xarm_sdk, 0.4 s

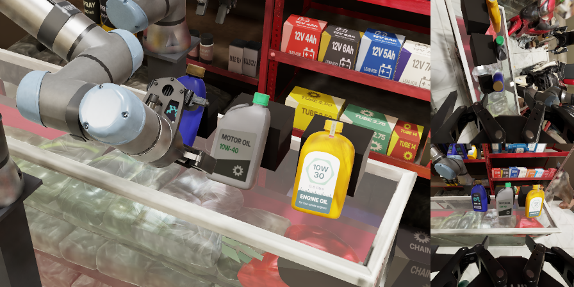R 451 -327 229, 0 67 -74, 100 0 0, 87. L 300 71 298, 1 -54 -84, -17 -83 53, 87. Camera 838 -1043 894, -33 72 -61, 90 44 3
right.set_servo_cartesian([450.5, -326.7, 229.1, -179.8, -42.2, 89.9])
right.set_gripper_position(848)
left.set_servo_cartesian([300.5, 70.8, 297.9, 147.7, -5.5, -7.9])
left.set_gripper_position(848)

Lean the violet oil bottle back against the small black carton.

finish()
